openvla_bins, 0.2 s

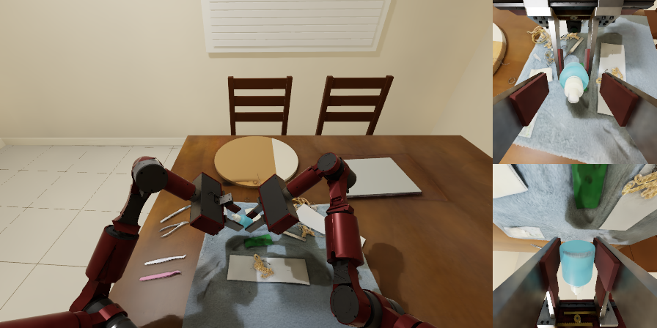R 10 177 704, -70 62 36, 13 61 -78, 34. L -28 156 680, 69 51 51, 13 61 -78, 58. Base. Camera 662, -1 -79 -61

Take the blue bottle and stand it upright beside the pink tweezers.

128 128 128 128 128 128 0 131 131 131 128 128 128 160 128 128 128
